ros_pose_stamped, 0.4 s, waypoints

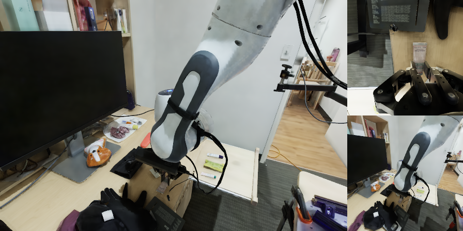R 532 4 37, 0 0 -100, 99 16 0, 22. Camera 267 386 550, 48 -74 -46, -82 -57 5
pose: {position: {x: 0.5316, y: 0.0039, z: 0.0375}, orientation: {x: 0.648, y: 0.761, z: 0.002, w: 0.000}}
gripper: {position: 0.0224}

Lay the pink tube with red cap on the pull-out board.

pose: {position: {x: 0.5228, y: 0.0024, z: 0.0589}, orientation: {x: 0.651, y: 0.759, z: 0.001, w: -0.001}}
gripper: {position: 0.0000}
